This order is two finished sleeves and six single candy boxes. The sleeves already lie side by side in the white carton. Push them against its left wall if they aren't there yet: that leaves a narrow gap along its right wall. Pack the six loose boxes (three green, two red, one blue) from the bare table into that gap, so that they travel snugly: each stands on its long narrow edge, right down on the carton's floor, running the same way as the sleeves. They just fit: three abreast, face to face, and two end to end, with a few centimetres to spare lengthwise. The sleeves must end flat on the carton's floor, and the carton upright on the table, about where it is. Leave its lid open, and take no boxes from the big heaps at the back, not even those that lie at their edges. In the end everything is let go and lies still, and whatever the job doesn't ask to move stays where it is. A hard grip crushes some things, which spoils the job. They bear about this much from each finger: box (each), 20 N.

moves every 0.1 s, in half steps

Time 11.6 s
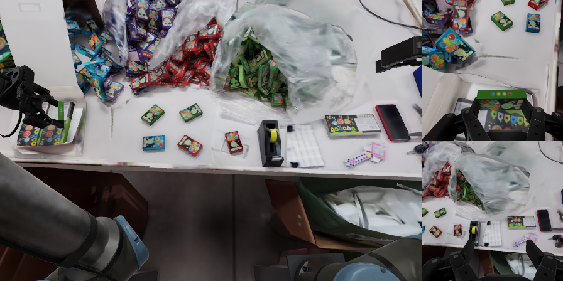C563 R589583332499588547600499504088 L378669359551585513525500403074

L397522538516532427500
L415528529509524445500
L430530524506520454500
L457524514502512472500
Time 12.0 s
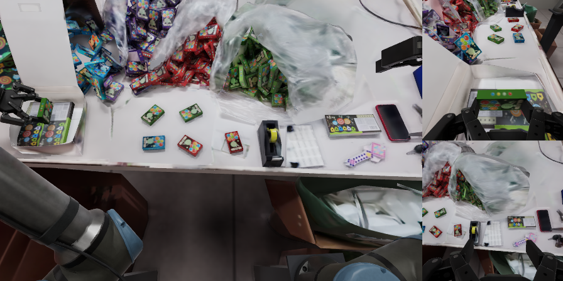C563 R589583332499588547600499504088 L363673365578562507509500400074

L469518509501508482500
L488510503501502492500
L492506501
L498504498
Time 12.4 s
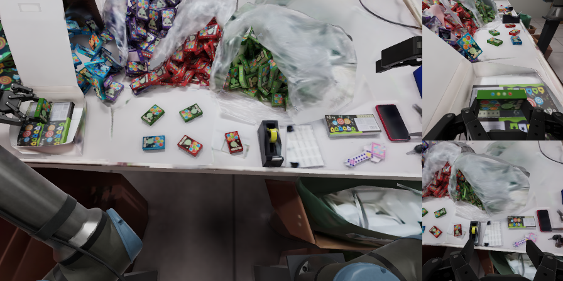C563 R589583332499588547600499504088 L361675366582557506507500400074

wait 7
L512500501
L524500502
L556500507
L578498508
L596500510502498500500
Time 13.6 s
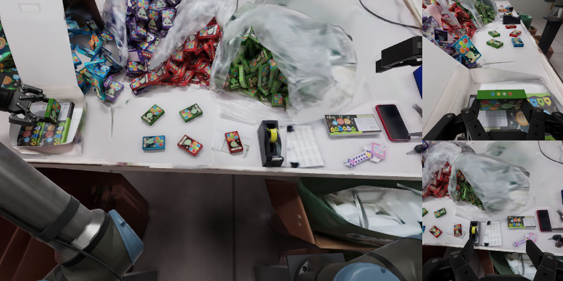C563 R589583332499588547600499504088 L371676366582557506507500400074

L596500510
L584502509
L570502508
L544512506
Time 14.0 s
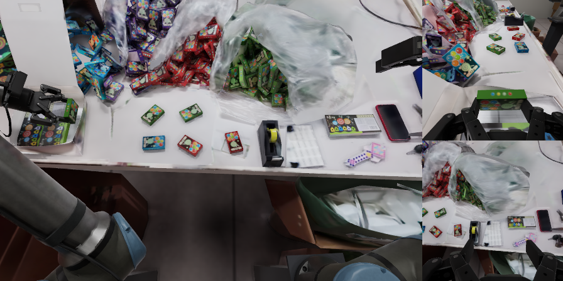C563 R589583332499588547600499504088 L385677367582557507508500400074

L528518504
L512528503
L508532501
L508528501
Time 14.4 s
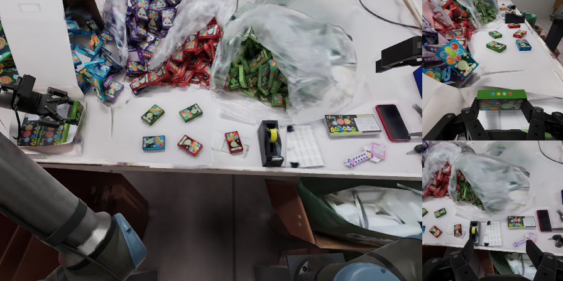C563 R589583332499588547600499504088 L387681368582557507508501400074

L510522501
L510512501
L506508500
L504502500
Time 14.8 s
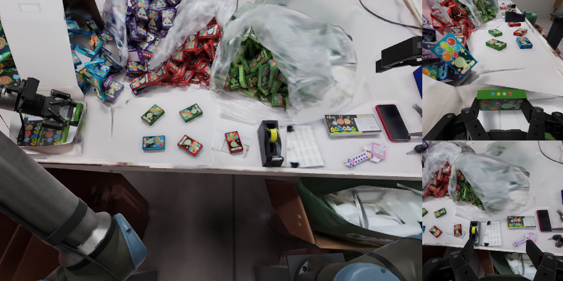C563 R589583332499588547600499504088 L388684368582557507508501400074

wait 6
L500500500500500500505
L500500500500500500505
L500500500500500500505
hold
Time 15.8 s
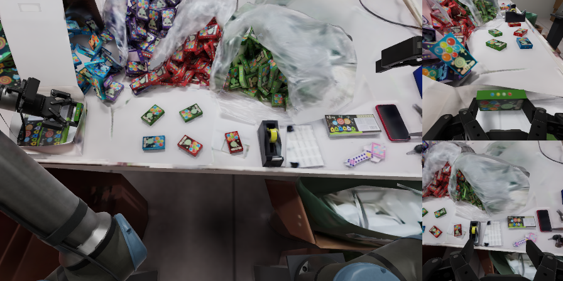C563 R589583332499588547600499504088 L388684368582557507508501400078

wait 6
L498498500
L496494500
L488480499500500504500
L480468498499502508500
L478450498500506524500
